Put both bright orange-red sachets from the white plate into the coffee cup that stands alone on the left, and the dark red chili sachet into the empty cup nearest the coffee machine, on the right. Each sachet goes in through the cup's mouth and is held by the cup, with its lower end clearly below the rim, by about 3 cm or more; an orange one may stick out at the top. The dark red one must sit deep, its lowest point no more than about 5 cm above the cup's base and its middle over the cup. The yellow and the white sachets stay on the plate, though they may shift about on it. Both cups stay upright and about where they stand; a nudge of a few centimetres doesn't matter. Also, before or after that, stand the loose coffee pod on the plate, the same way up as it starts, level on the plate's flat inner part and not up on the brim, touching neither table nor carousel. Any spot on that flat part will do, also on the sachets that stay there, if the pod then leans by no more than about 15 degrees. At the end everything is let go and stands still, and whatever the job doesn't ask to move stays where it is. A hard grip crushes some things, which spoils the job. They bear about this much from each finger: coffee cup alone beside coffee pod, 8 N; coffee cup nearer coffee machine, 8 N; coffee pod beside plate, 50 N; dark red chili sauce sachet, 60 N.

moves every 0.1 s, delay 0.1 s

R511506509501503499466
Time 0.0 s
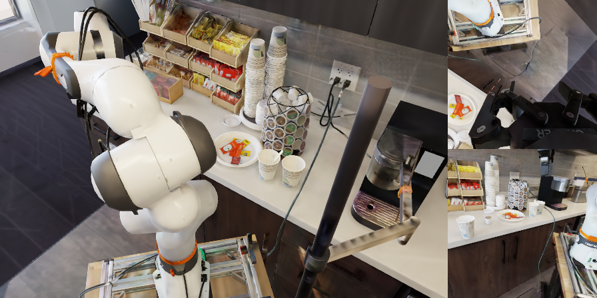C542 R407664453494599485400494497088e466603358

R521513517503505498466
R531518526504508497470
R528516523504507498479
R530517524504508497489
R532518526506509497500
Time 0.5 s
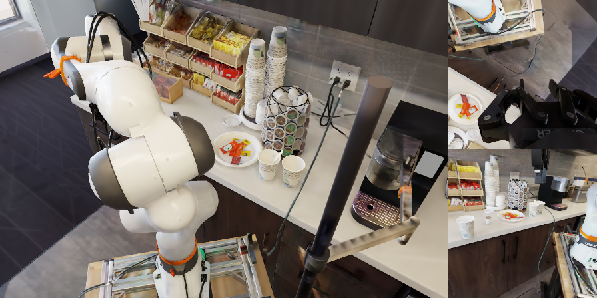C542 R414669459496599488400496504054e465603358

R535520529507511496500
R529516523505510496500
R530516523505510496500
R531516525506511496500
R535519529507512495500
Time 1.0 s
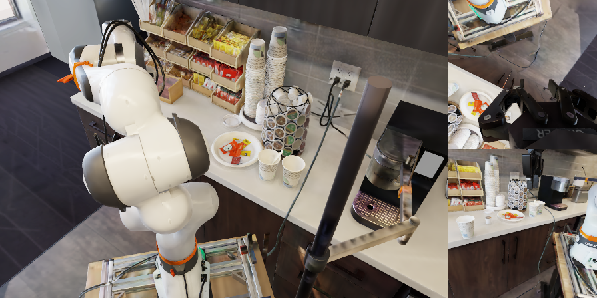C542 R424675467498600494401499514054e463602358

R529516523506511496500
R530517523505511496500
R531517525506512496500
R535519528506513495500
R529516523505510496500
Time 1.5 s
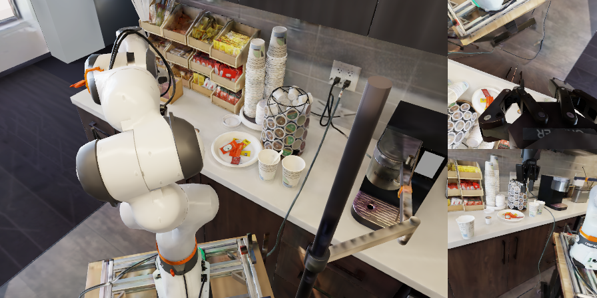C542 R435681476502600501404502527054e460602359

R530518523505510496500
R531519525506511496500
R535522528506513495500
R529518522505511496500
R529520523505511496500
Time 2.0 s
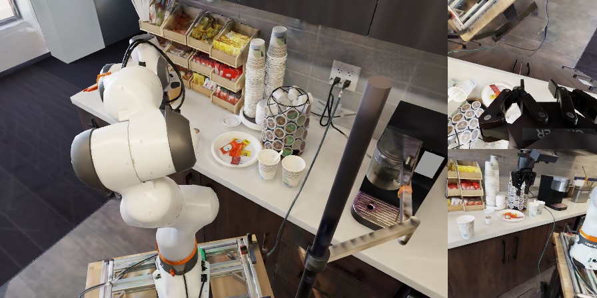C542 R446688485507600506408504539054e457600364

R530521525506511496500
R533523527506512495500
R528519522505510496500
R528521522505510495500
R529522524505511495500
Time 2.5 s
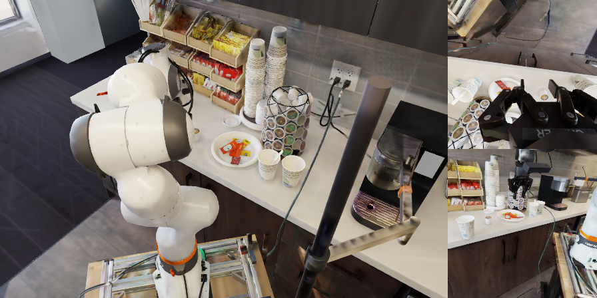C542 R456696493512599511414504551054e455598371

R531525526506512494500
R525521522505510495500
R525524522505510496500
R526525523505511496500
R529527525506512495500
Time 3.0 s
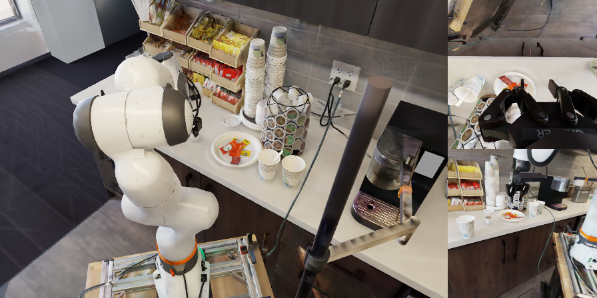C542 R466704501518597516422505562054e454596381

R524523521505510496500
R524525522505510496500
R525526524505511496500
R527528527506512495500
R522523524505510496500
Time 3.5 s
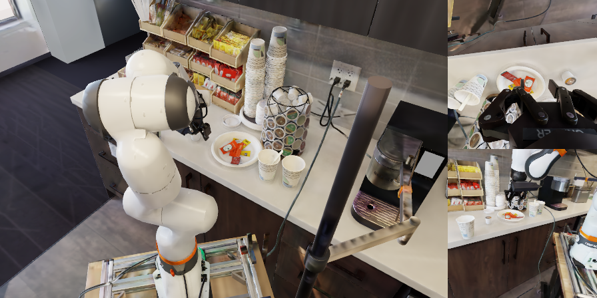C542 R476714508525595519431504572054e455595393

R521525526505510497500
R522526528506511497500
R525528530506511497500
R521525527505509498500
R518524526504508498500
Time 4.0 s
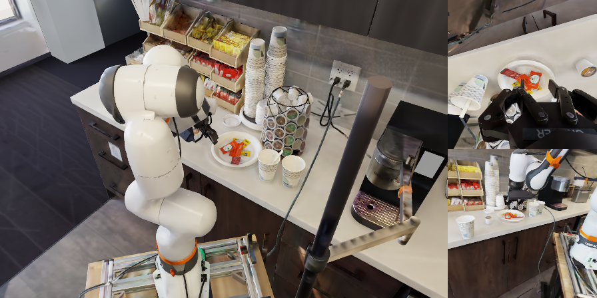C542 R485724514533592521441503580054e459596406

R515520524504507498500
R513517523504506499500
R511515521504505499500
R511512518503504499500
R510509516503503499500
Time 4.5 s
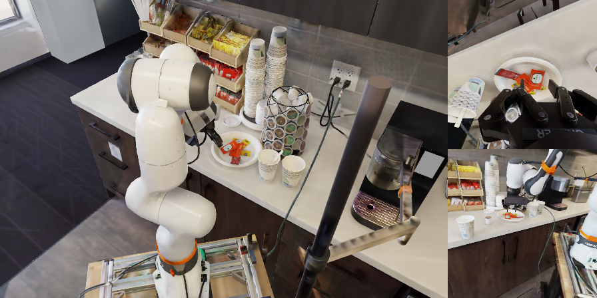C542 R490732519536591521447502585054e464599417

R510507514503503499500
R510506513503503499500
R510506513503502499500
R510506512503502500500
R508504511
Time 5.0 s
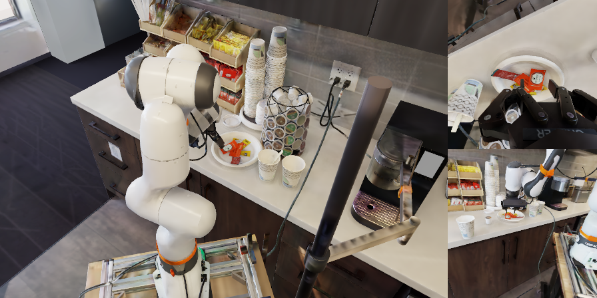C542 R492736521538590521450501586054e467601421

R506502510
R505500509
R504499508
R504498508
R504498507
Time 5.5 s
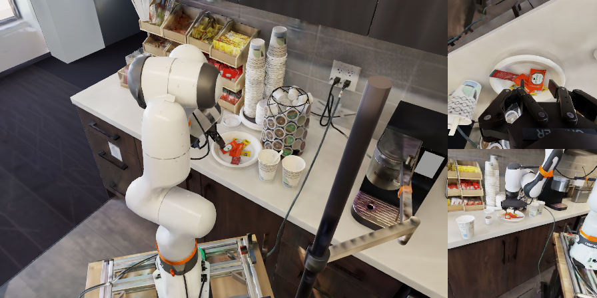C542 R493737522538590521450500587054e468601423

R504499506
R503500504
R502500502
hold
hold
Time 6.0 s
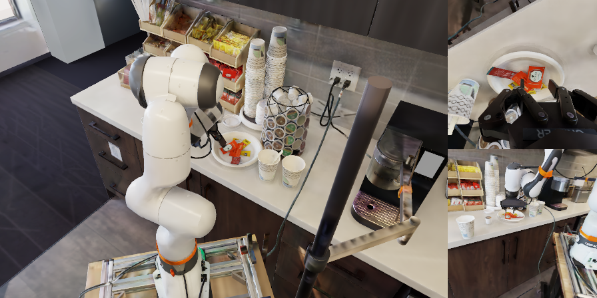C542 R494736524538590522451499587054e469602424

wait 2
R504511506500501499500
R507520511500502499500
R508524513
R507527513499502500500
R505525512
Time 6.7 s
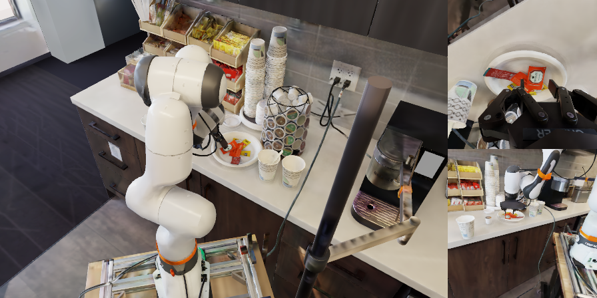C542 R496740526539589522452499588054e471604427

R503521511499502500500
R502517510
R501511508
R500509505
R499508504
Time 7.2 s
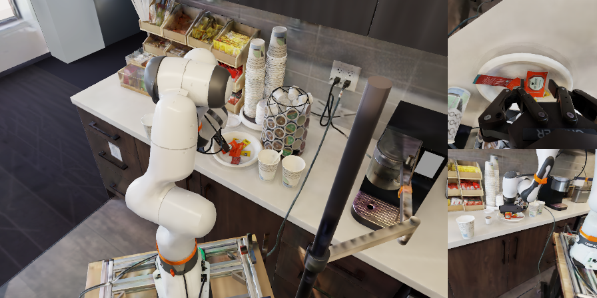C542 R498748529539590521453500588054e474608434

R499508502
R499509502
R499509502
R499506502
R498503503
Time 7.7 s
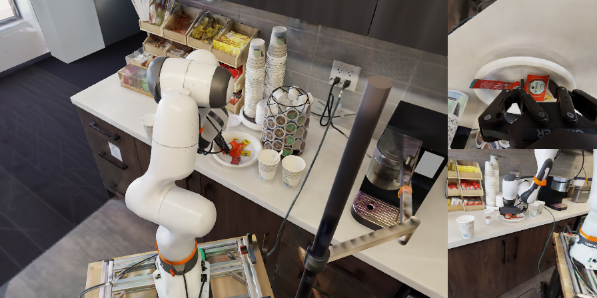C542 R498751529539590521454500589054e475610436

R498501503
R498499502
R498499502
R498499501
R498500501
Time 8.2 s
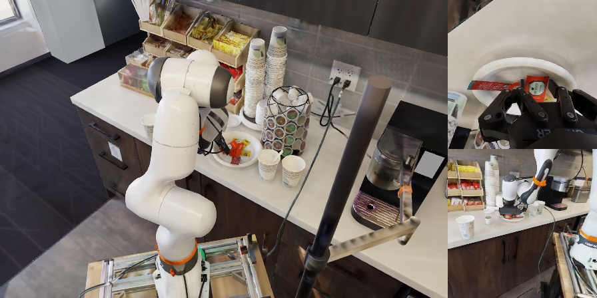C542 R498751529539590521454500589054e475610437

hold
hold
hold
R501500500500500500460
R500500500500500500460
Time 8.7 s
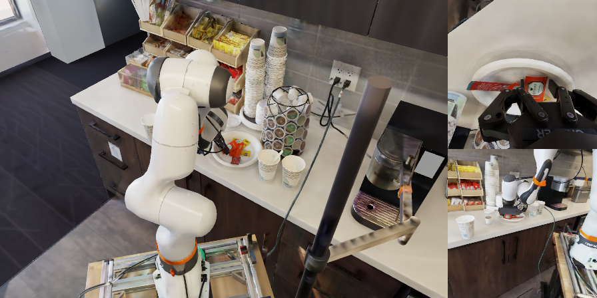C542 R498751530539590521453500589053e475610437

R500500500500500500460
R500500500500500500460
R500500500500500500460
R500500500500500500460
R500500499500500500460
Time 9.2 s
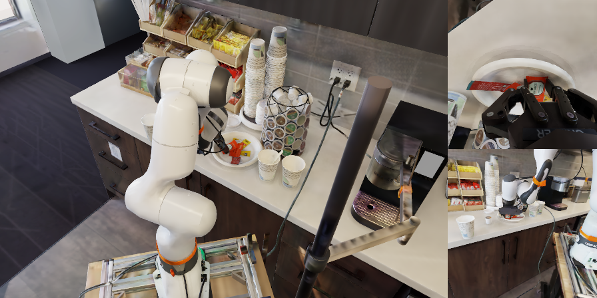C542 R498751530540589521454500589041e475610437

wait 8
R497478500499500502490
R495455501499501504490
R485443503496501511490
R478438503493501516490
R470446499490500519490
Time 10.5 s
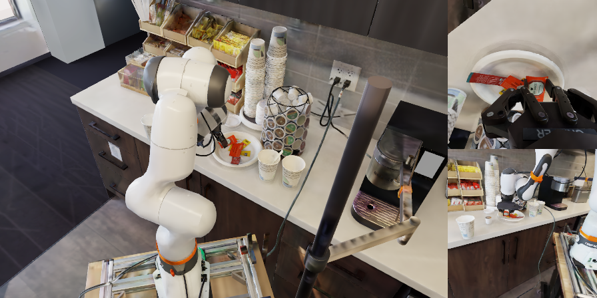C542 R495743533532593519456497590041e473607433

R463455499488500521490
R457464502488500522490
R454469505488499523490
R453471508488499524490
R454472509488499525490
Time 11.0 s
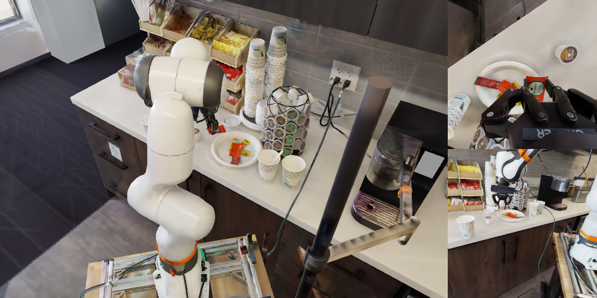C542 R482727535508599508461496592041e470604427

R464480508491499520490
R463481510491499521490
R458480511491499523490
R452477513490499526490
R450474515490500527490
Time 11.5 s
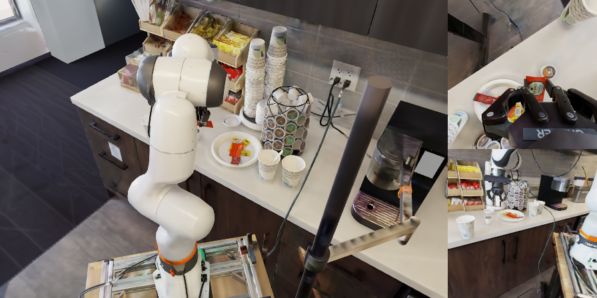C542 R469720537485599497465497594041e472605430

R460479513492499522490
R460480514492499522490
R456479514492499524490
R461481511493499521490
R458481513493499522490
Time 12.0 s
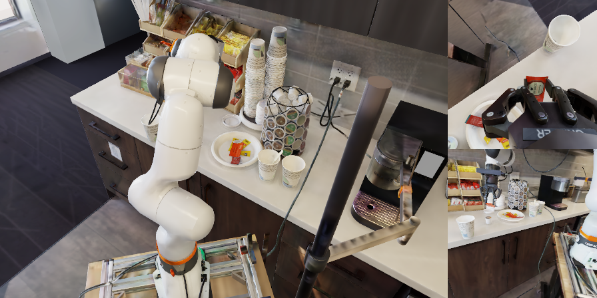C542 R455714542462592489468499595041e476610436

R454481513493499524490
R460482511494499521490
R458483513493500522490
R458484513493500522490
R460484512493500521490
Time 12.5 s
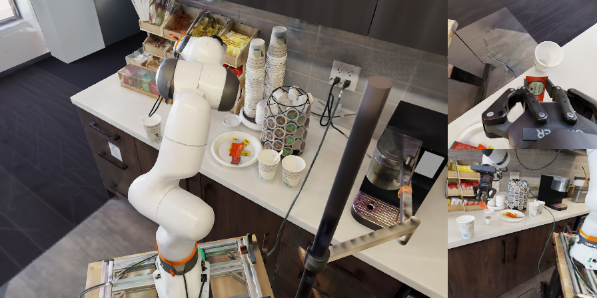C542 R443711545444581483470499595041e480616443

R462485511494500518490
R466486510495500515490
R469485509495500513490
R472485507496500511490
R476485506496500510490
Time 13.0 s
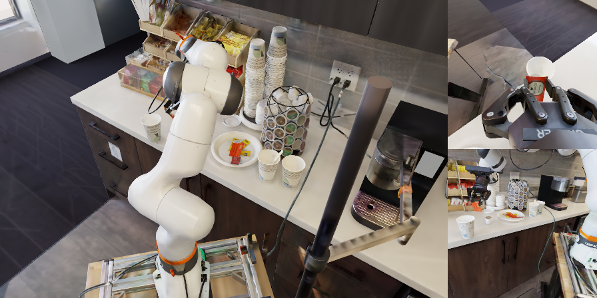C542 R433711549433571480471500596041e482622449

R479485505497500510490
R480484504497500509490
R481485504497500509490
R481485503497499509490
R483485502498499508490
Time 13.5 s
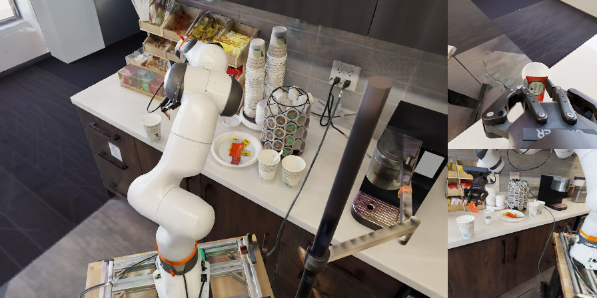C542 R429711550429567479472501596041e482625451

R485485502498499507490
R488485501498499506490
R489484501498499506490
R490484500498499506490
R490485500498499506490
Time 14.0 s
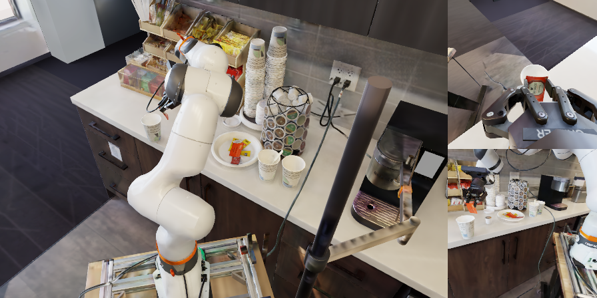C542 R427710551428565478472501596041e482626452

R492488500499500505490
R495493500499500503490
R498497500
hold
hold
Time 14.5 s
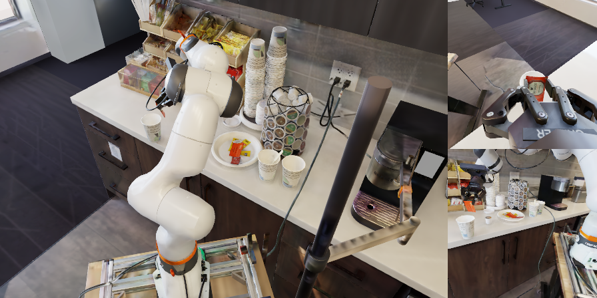C542 R425707551425562477471501596041e482627453

hold
hold
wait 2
R486499497
R471498494
R467499494
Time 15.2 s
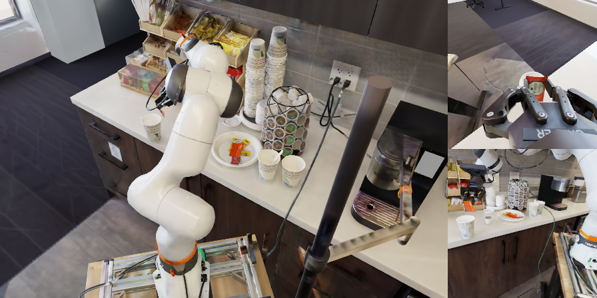C542 R423707551424561477471501596041e482627453

R466514493
R469528494502501497490
R478529494502501497490
R488533496502501498490
R497533498
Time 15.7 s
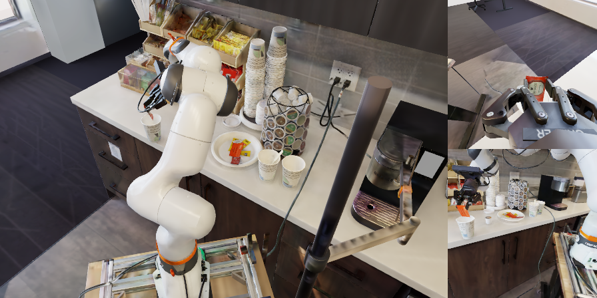C542 R411710549424561475470502595041e479627454

R502533500502502499490
R504532500503501498490
R503526500504500498490
R503522500504500498490
R502520500504500497490
